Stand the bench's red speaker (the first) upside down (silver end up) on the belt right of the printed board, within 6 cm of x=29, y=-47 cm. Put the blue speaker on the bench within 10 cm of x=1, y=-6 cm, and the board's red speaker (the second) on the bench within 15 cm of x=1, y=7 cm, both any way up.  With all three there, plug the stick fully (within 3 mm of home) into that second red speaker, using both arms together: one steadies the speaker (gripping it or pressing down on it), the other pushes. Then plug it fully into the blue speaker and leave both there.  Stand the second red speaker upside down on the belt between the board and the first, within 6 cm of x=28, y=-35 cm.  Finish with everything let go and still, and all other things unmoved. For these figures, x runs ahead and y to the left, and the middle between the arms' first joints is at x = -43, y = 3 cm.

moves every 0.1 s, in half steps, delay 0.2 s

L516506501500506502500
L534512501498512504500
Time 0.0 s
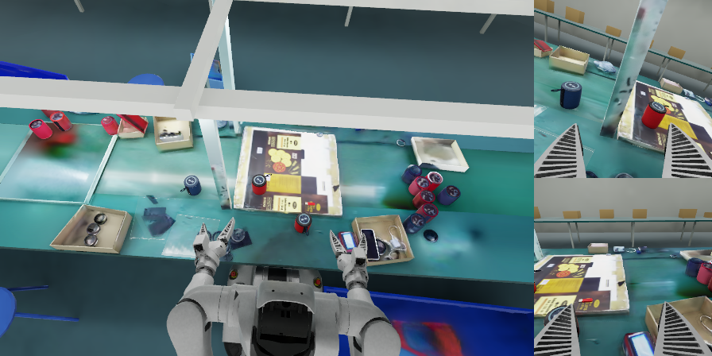C558 R586783353509540591600500490119e548737195 L454782365507538592595469506119e455737202

L573522505499524510500e417514512
L603532507499534512500e396528526
L621536505499542516500
L623538507498544518500
L627542506497546516500
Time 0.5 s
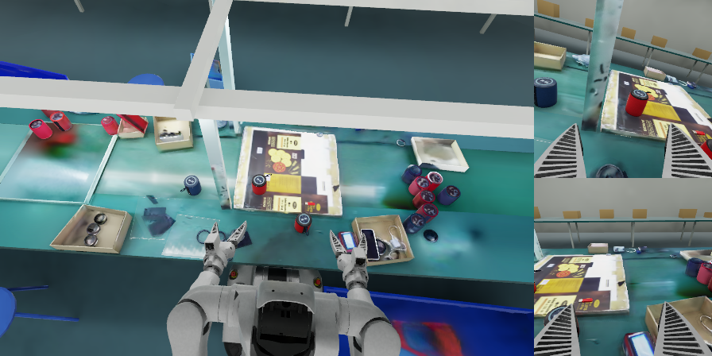C558 R586783353509540591600500490119e548737195 L472788366523541588596477485119e441743208

L627540508497544516500
L623540509498544518500
L621538509500544518500
L620538511500544518500
L618538511500544518500
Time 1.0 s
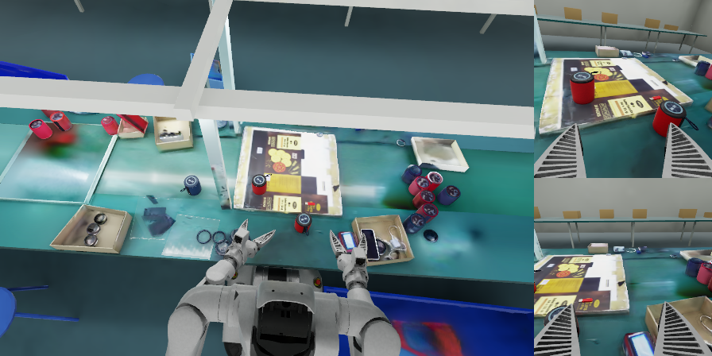C558 R586783353509540591600500490119e548737195 L501798367546547575588488453119e427757227

L608536516502540518500
L602534519502538518500
L572524517501528514500
L542512520503518510500
L519506512501508506500
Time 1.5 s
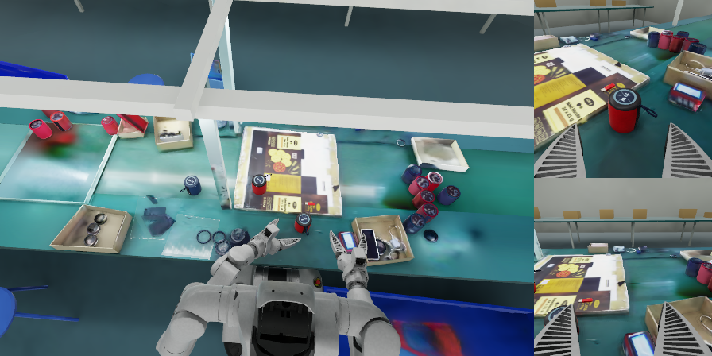C558 R586783353509540591600500490119e548737195 L531807367563556554567497426119e421771260

L503504508
L496502502
hold
hold
hold
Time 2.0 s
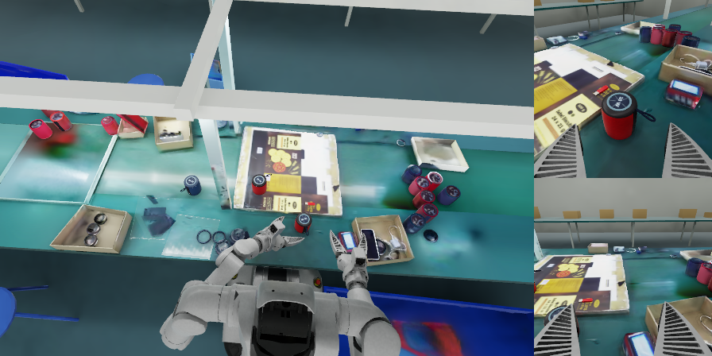C558 R586783353509540591600500490119e548737195 L535809368564557551562499422119e422773271

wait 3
L511510513
L522520526
L536528545
L545528556
L543524550504498498492
L536518541504498498492
L531518531502500500488
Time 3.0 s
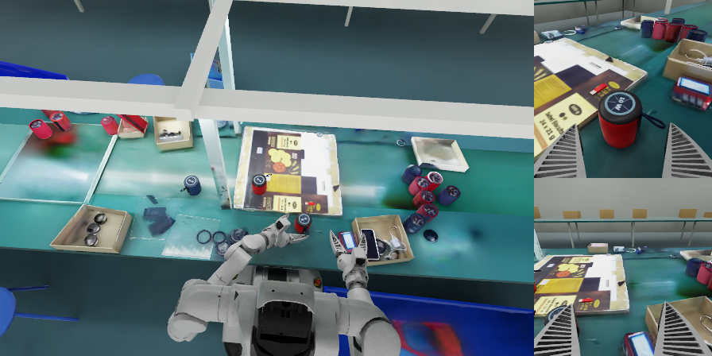C558 R586783353509540591600500490119e548737195 L542816375564559550562499422117e427775277

L529518529502500500492
L522510526502500498460
L518506518502500498460
L511498509502500500460
L502496502502500500460
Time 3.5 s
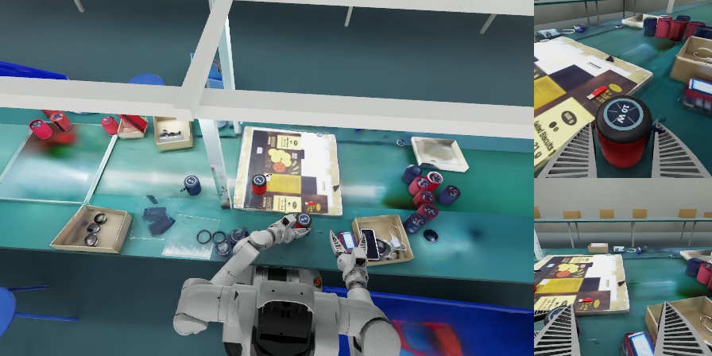C558 R586783353509540591600500490119e548737195 L548821381564558551562499422080e433777283

L498496500500500500460
L498494500500500500460
L498496500
L498496502
L500496502
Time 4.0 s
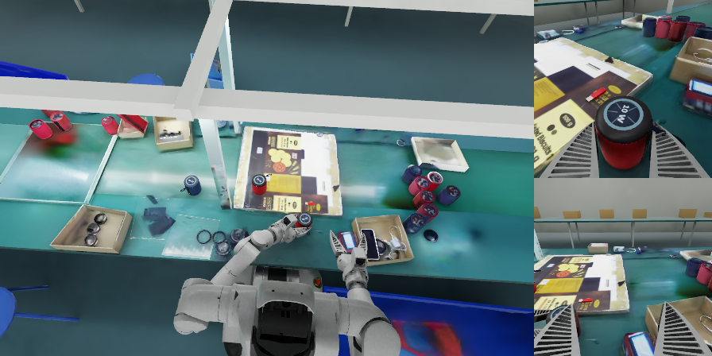C558 R586783353509540591600500490119e548737195 L549821382564558550562500422076e433777283

L500496502
L500496502
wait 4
R500500496503498512500 L500484500
R499502494506498522500 L502470500
R501504486510496543500 L502448498497496492490
R500506482514494563500e517522508 L506432495495494484490
R506506479517496571500e537530507 L511436487487486465490
R502508480517494573500 L514446479477480450490
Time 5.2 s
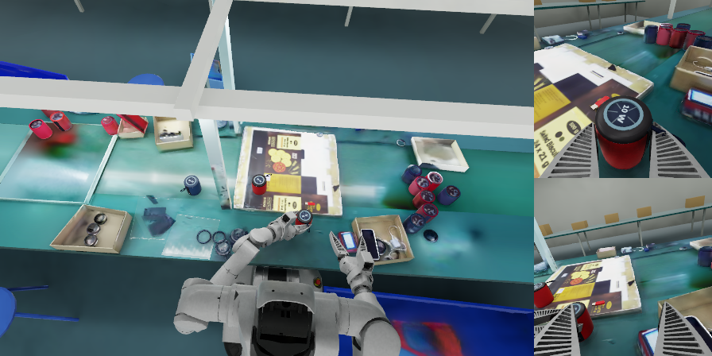C558 R585783351497536593597524494119e547739197 L548813383565556552564498423076e434777281

R495510490513490575500 L518454474474476440490
R484516499507488576500 L522456472474476434490
R471516515501484574500e578564537 L518462474472474432490
R466518523497480575500e583566547 L516462476470472432490
R464520525497476573500 L516460478470472434490
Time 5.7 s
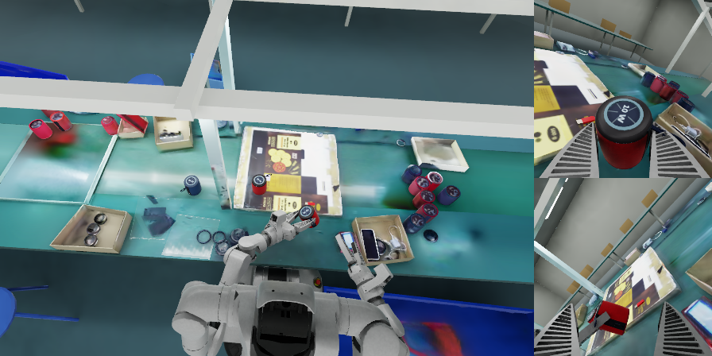C558 R583785348473515595561579505119e558750201 L551799380576532557565454439076e444778260

R480514518498486542500e544542542 L509478485482484461490e531482447
R493504509499494512500e516516517 L501498494493494487490e489496489
R496498502e502502502 L502504498e470502507
R485506509499492532500 L509484491489490473490
R487506509499492532500e521524528 L507482491491490473490e508490475
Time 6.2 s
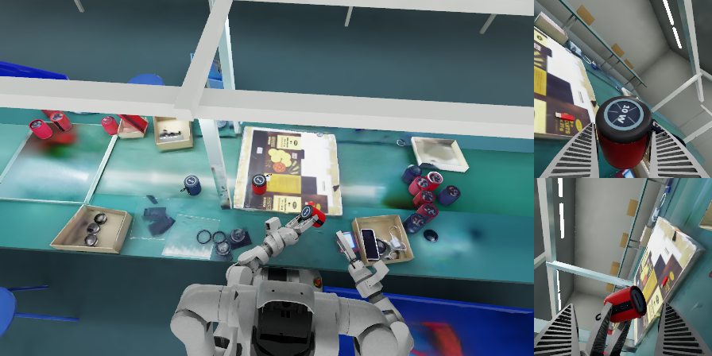C558 R578788351459503591525596508119e571761210 L552793377575516564552426458076e453775243

R493504507499496512500e512512517 L505496491495494488490e489496493
R498496502e502502502 L502502496e473502509
R485504509499492528500 L507484491490492475490
R485504509499492528500e519522530 L505482493490492475490e507494483
R495504507501496512500e510512517 L505498493495496488490e490498497
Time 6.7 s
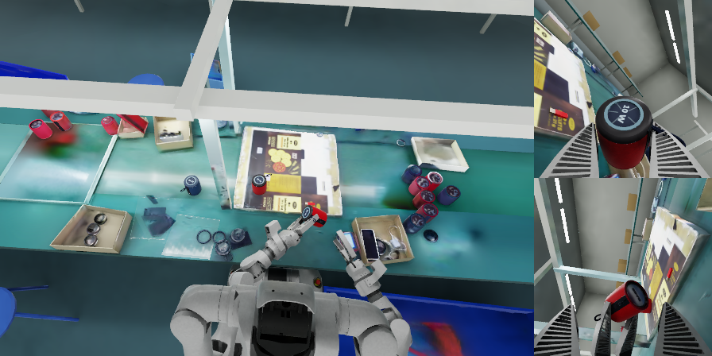C558 R576789353455497589508599508119e573763213 L553790376573508568543417465076e451774241

R500496502e502502504 L502502498e473504511
R487504509499492530500 L507486491490490477490
R487506509499492528500e517520531 L507484493490490477490e511494485
R489504509500492522500 L505490491490492479490
R495498507501496512500e509508515 L502496496495496488490e494500499
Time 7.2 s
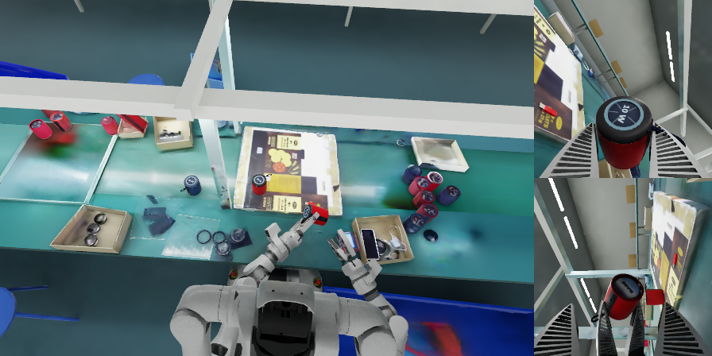C558 R573790354453489587489599507119e576767218 L553786375569501572531409472076e451773239

R496498504e507502505 L506500495e483502508
R494498505499496512500 L504496496495496490490
R494500505499498512500 L504494496497496492490
R496500502 L504498496
L504500498
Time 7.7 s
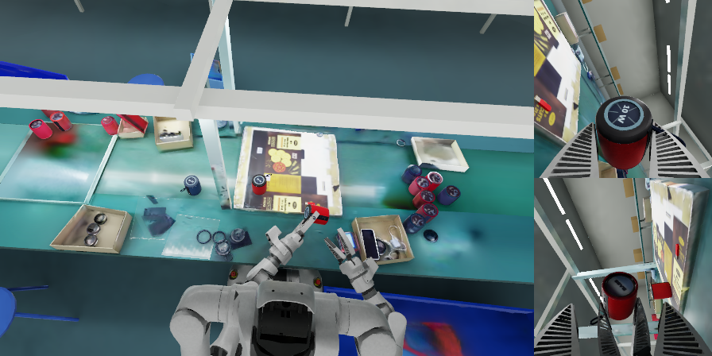C558 R571791355451484586477597505119e579769222 L554785374566498575523405477076e450772238

L504500498
L504500498
L504500498
hold
hold
hold
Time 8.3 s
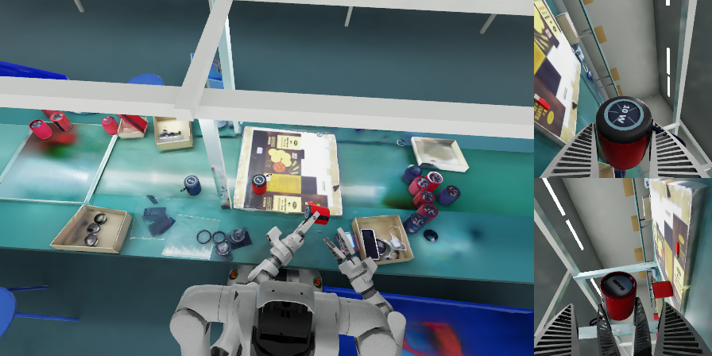C558 R571791355451483586477597506119e578769223 L554785374566497575522405478076e451772238

hold
R490496519
R479492536
R467486561
R461482580
R467482573502500498488
R475482561502502498488
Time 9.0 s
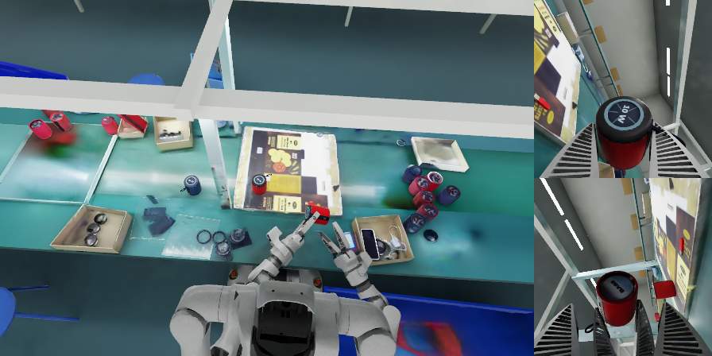C558 R566789363451483585476597505119e576772227 L554785374566497575522405478076e451772238

R486488543502502498460
R491492529502502500460
R499498514500502500460
R505502506500502498460 L502502498
R506502501500502498460 L504502496
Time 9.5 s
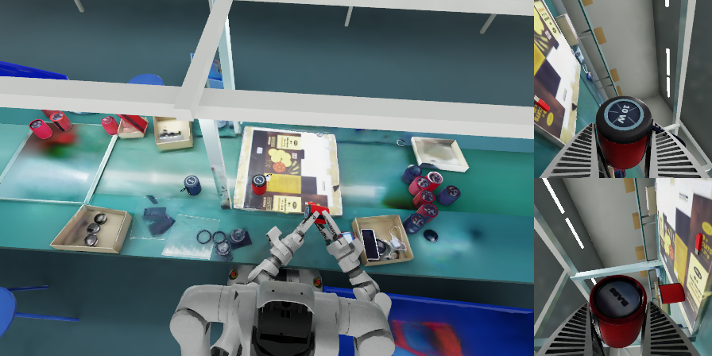C558 R560786374451483585476597506078e573775233 L553784374565497576522405477076e451772238

R508502499500502498460 L504502496
R508502499 L504502496
R506502501 L504502498
R506500501
R506500501
R506502501
R506502501
R504500502
R504500502
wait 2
